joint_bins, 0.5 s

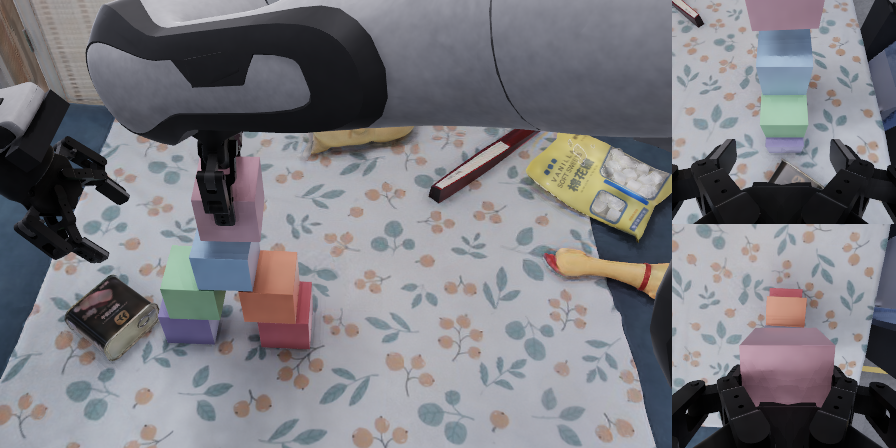R joints 30 7 16 -109 -2 116 88, 419 166 291, 0 0 -100, -100 -5 0, 65. L joints 6 -5 20 -138 -34 112 89, 419 320 220, 1 -60 -80, -100 -1 -1, 85. Camera -56 23 804, 65 3 -76, 6 -100 1

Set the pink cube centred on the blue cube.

131 135 129 134 125 129 140 74 128 128 128 128 128 128 128 255
